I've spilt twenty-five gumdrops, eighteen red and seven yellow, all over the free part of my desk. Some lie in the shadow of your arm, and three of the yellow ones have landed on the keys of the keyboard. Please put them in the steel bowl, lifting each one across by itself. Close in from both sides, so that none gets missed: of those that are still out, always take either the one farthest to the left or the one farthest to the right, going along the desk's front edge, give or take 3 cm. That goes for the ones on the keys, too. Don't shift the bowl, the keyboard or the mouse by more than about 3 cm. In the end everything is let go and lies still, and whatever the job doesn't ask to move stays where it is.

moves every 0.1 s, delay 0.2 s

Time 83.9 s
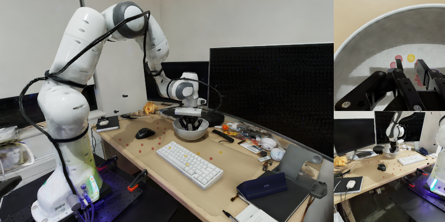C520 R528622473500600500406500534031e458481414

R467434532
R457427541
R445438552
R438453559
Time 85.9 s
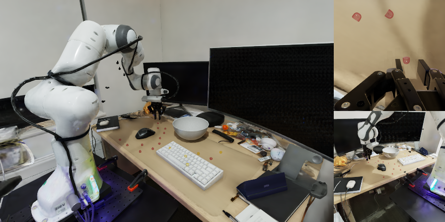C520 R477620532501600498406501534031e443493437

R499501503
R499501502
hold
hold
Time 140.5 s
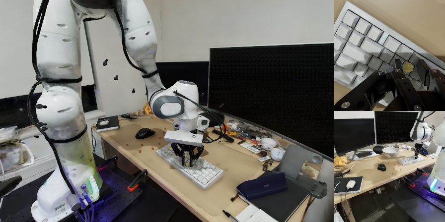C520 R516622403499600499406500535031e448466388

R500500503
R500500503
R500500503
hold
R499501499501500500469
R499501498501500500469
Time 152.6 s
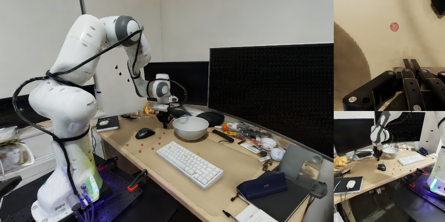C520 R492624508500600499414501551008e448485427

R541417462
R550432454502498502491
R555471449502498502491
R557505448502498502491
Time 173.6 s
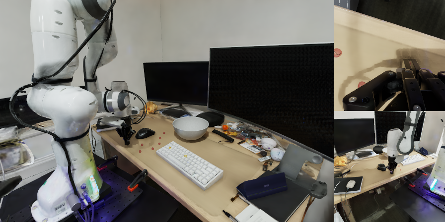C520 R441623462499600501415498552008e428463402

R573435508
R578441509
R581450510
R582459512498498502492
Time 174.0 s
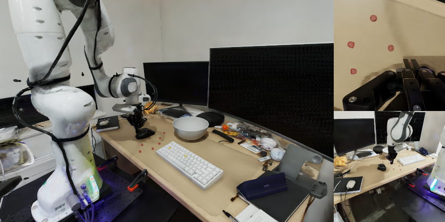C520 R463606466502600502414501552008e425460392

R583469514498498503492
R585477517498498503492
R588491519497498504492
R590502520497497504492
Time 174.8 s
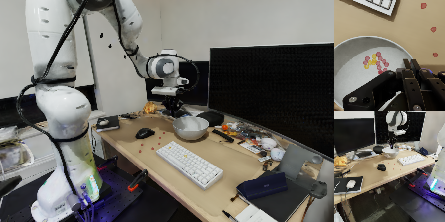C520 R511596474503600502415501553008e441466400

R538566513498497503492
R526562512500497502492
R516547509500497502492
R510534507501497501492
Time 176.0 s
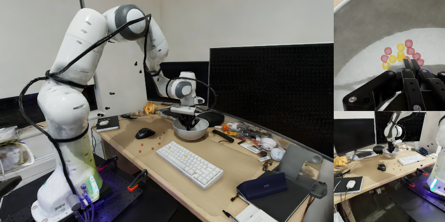C520 R527622478501600500414501551008e460483415

R498501502
R498501502
R498500502
R498500501
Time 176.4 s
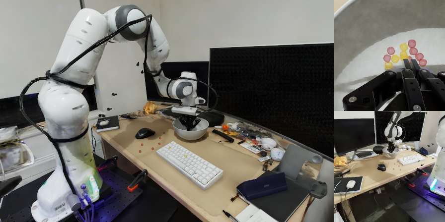C520 R527622478500600500413500550008e460483415

hold
hold
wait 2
R499499499500501501523
R499499499500501500523
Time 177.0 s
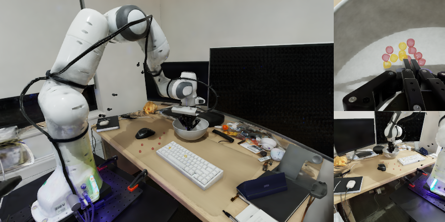C520 R527623478500600500414500550008e461483415

R499491497500500500522
R498484494500500500512
R497465485
R494447477
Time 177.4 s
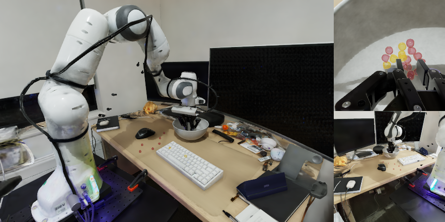C520 R527622478500600500414500551031e459481414

R490432459
R483423444
R476435424
R471449410
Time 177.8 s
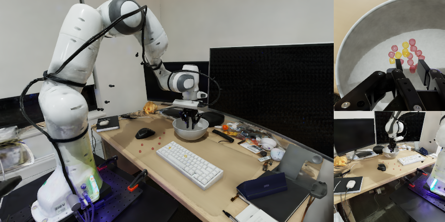C520 R528605470499600500414499551031e453474406

R468479402
R466502399
R469522409
R473533420
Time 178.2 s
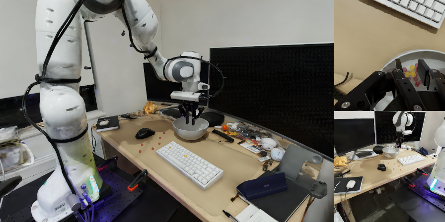C520 R523598443497600499414498551031e444465394

R478535437502500497500
R482533450502500497500
R487524465502500497500
R492518476502500497500
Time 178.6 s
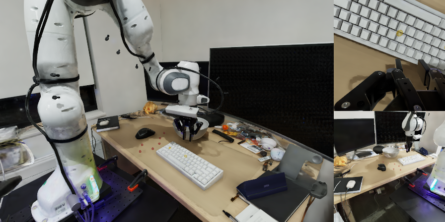C520 R518608425497600499414498551031e442463389

R496511487501500496500
R499506493501500496500
R500502497501499497500
R501500498501499497500
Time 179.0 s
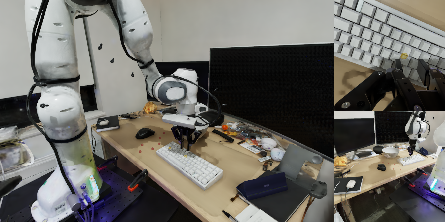C520 R515613419497600499414498551031e443463388

R501500498501500497500
R501500498501500497500
R500500498
R499500498
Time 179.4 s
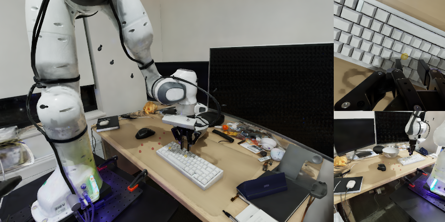C520 R516613419498600500414499551031e443464388

hold
R499498500
R499497501
R499497501
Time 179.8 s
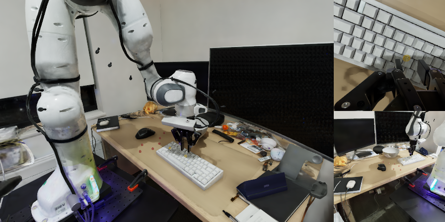C520 R516614418499600500414499551031e443463388

R499497501
R499498500
hold
hold
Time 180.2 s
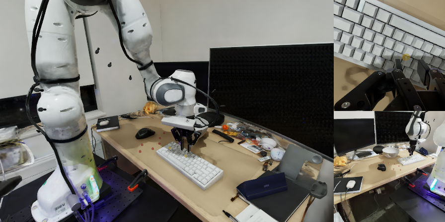C520 R516613419500600500414500551031e443463388

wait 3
R501504500
R502509501
R503516501
R504523501
R504527501
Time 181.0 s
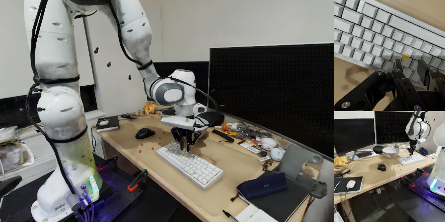C520 R515613418500600500414500551031e443464388

R504528502
R502523502
R502518502
R502513503
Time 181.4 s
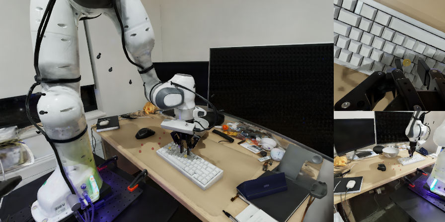C520 R515619418500600500414500550031e446465390

R503509504
R503507504
R503507504
R503507504
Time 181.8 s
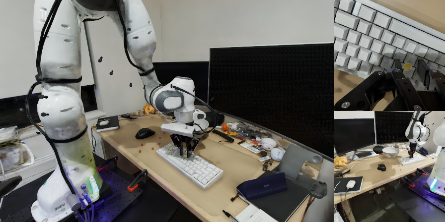C520 R515620418500600499414500550031e448466391

R503507504
R503507504
R502505503
R503503503500500500469
R503501502500500500469
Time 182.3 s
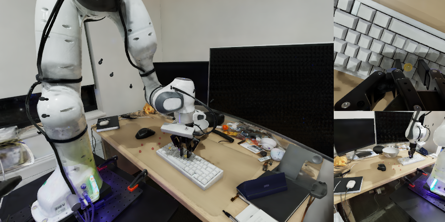C520 R515621418500600500414500551031e449466392

R503500501500500500473
R502499500500500500483
R501499500500500500491
R500499499500500500493
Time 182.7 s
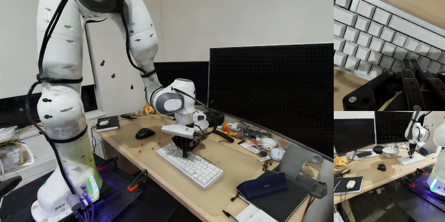C520 R516622419500600500414500550007e450467392

R499500499500500500493
R499500499500500500493
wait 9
R499492500
R500485502
R502468511
R504452519
R508437537
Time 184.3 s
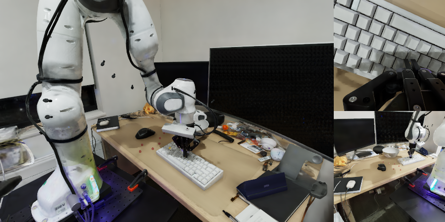C520 R516621419500600501414500550007e448466391

R511429550
R514434565
R516443572
R519466578498502501493
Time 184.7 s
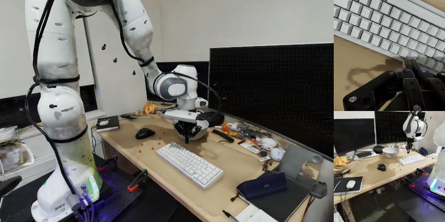C520 R520601435501600502413500549007e441463390

R522486581497502501493
R524516578497502502493
R526541575496502502493
R524560562496502502493
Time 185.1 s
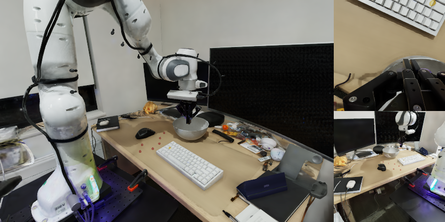C520 R524595458501600504413499549007e444466396

R523570552496502502493
R521566540496502500493
R519558532497502499493
R516543524498502498493
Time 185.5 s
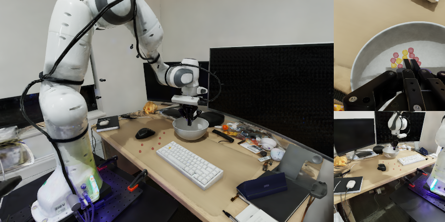C520 R527610471498600502413497549007e454475407

R513530518498502498493
R510516512498502498493
R507507509498502498493
R506502507498502498493
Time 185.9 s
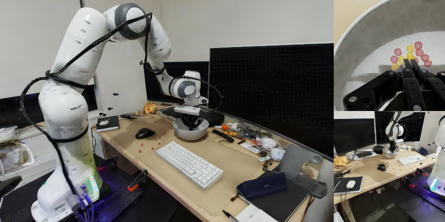C520 R530622476498600502413497549007e461483414

R504500505498501498493
R503501504498501498493
R502501503498501498493
R502502503
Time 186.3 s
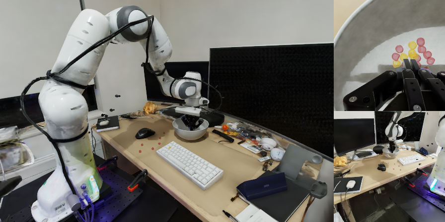C520 R531622477499600502413498550007e462484415

R502502502
R503502499
R503501498
R502500497
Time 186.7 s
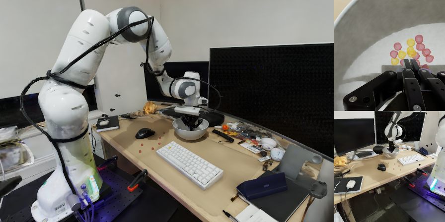C520 R531623478500600501414499550007e462485415

R501499498
hold
hold
hold
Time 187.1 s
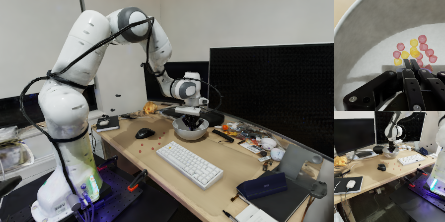C520 R532623477500600500414500551007e462485416

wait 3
R499499500500500500524
R499499500500500500524
R496491501500503500523
R493484502500505500513
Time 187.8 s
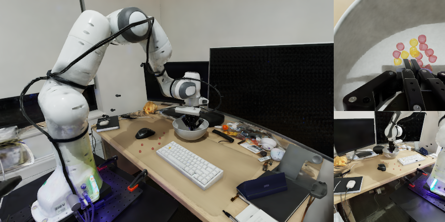C520 R532623477500600500414500551018e462485416

R483466505500512500500
R473450507499517501500
R456435511499522501500
R442426513500525501500
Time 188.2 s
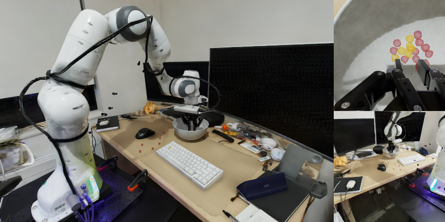C520 R530617480501600501418501558031e458482415

R426433515500527501500
R416445516500529502500
R416476514500530502500
R421504512500531502500
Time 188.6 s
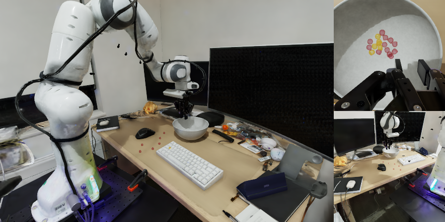C520 R514598489501600500436501577031e447473412

R437537506500530502500
R453559504500529501500
R473565502501526500500
R486564501501524500500
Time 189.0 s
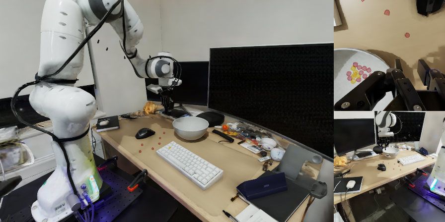C520 R493601494500600499461501592031e440470412

R496551501501518500500
R499539501501513500500
R500522502502508501500
R500510504502505501500
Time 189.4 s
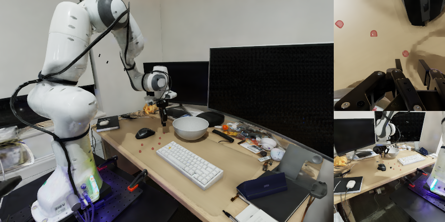C520 R489618493501600498479502598031e442475418

R500503505502504501500
R500500505502503501500
R499501505502502501500
R499501504
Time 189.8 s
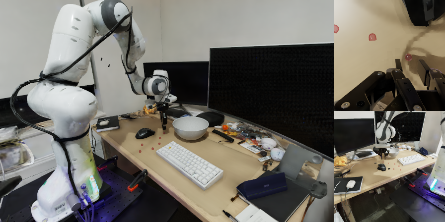C520 R489620493501600498482502598031e443476420

R499502503
R499502502
R499502501
R499502501
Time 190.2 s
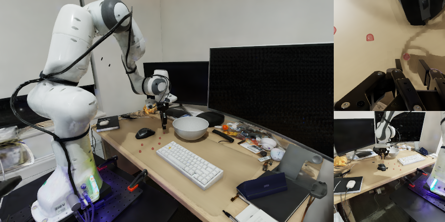C520 R489620494500600500484500599031e443477421

hold
hold
hold
hold
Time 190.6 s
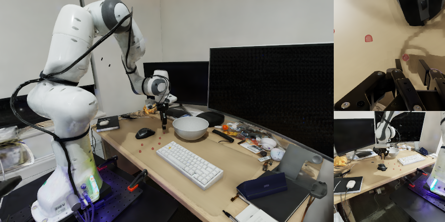C520 R489621494500600500484500599031e443477421

hold
R501504501
R502508502
R502516502
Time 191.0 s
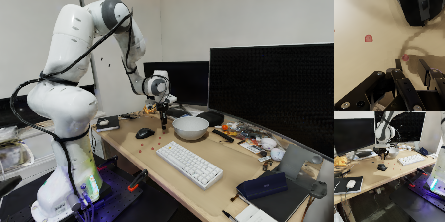C520 R489621494500600500483500599031e443477421

R502522503
R502523502
R501521502
R500515501
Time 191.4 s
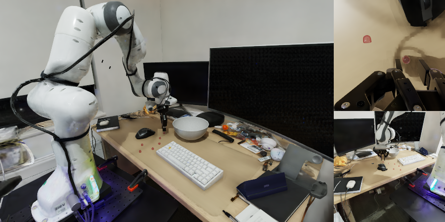C520 R489626494500600500483500599031e444479423

R499510500
R499504500
hold
hold
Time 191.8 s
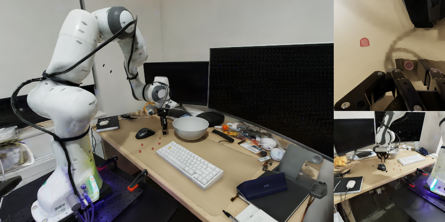C520 R489630494500600500483500599031e445481425

hold
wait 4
R499500500500500500469
R500500499500500500469
R500500499500501500473
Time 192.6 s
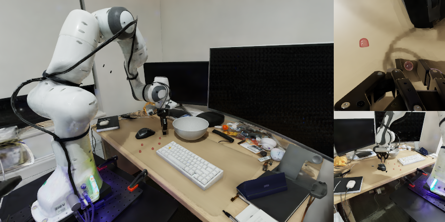C520 R489630494500600500483500599027e445482426

R500500499500501500483
R500500499500501500492
R500500499500500500493
R500500499500500500493
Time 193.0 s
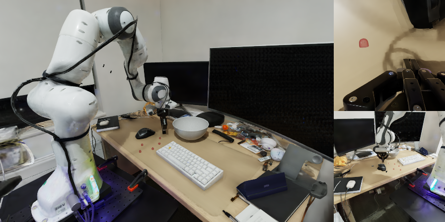C520 R489630494500600500483500599007e445481425

R500500499500500500493
R500492499
R500485499
R502466499
R503449498
R507428493
R512414489
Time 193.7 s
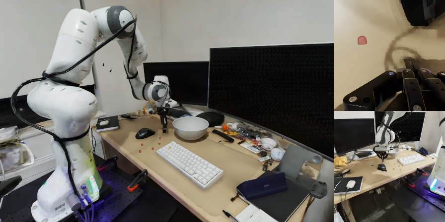C520 R490625496501600501483499599007e444479423

R525416484
R536423480
R551453477
R562479475497499500493
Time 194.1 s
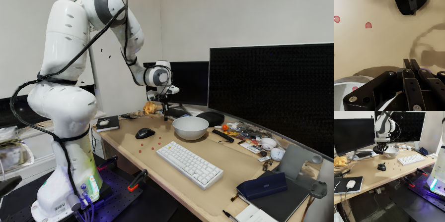C520 R498599494500600503484497599007e441471413

R567514476497499501493
R569539479497499501493
R562556486497499502493
R555564493497499501493
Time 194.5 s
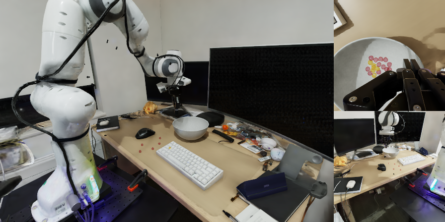C520 R514597487501600502484498599007e445472411

R543561499
R534555502
R523542504
R516530505
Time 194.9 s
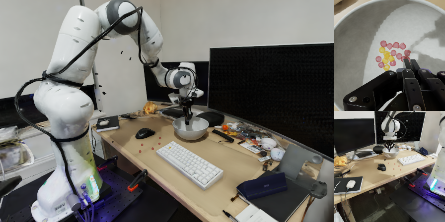C520 R527615483499600500485500599007e454481418

R511517505
R508508504
R506502503
R505501502
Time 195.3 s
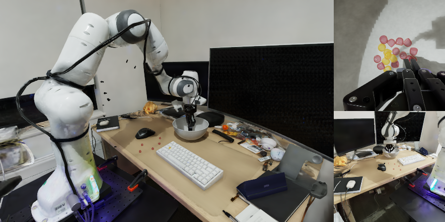C520 R529622484500600500485500599007e458486421

R504501502
R504502501
R503502500
R502502499
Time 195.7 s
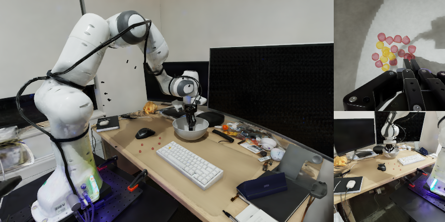C520 R530622485500600500484500599007e459487422

hold
hold
hold
hold
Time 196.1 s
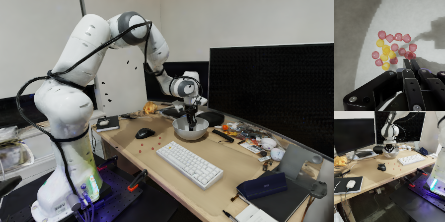C520 R531623485500600500483500599007e459488422

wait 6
R499499500500500500524
R499499500500500500524
R497492497500500500523
R495485494500500500513
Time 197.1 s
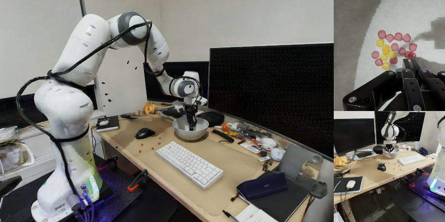C520 R531623485500600500483500599022e459487422

R489468486
R482454477
R469441460
R459434447
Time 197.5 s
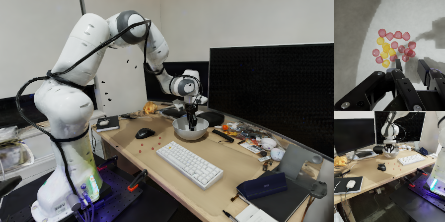C520 R531616483500600500484500599031e455482418

R447440432
R440448422
R434468416
R432485413
